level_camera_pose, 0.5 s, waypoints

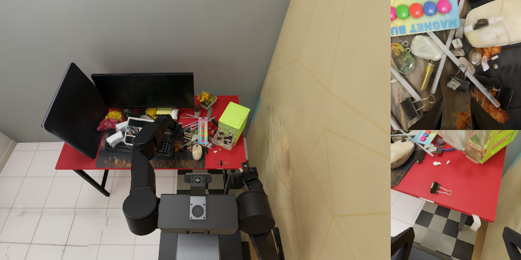R 220 1208 490, -25 62 75, 95 0 32, 99. L -120 1264 747, 41 91 -3, -16 4 -99, 29. Camera 1323, -2 84 54, 100 3 0
R555802372475562575595500532099 L470816437541591497484504401029

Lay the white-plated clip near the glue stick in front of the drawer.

R555802372475562574595500532098 L479819433546588490467506406032
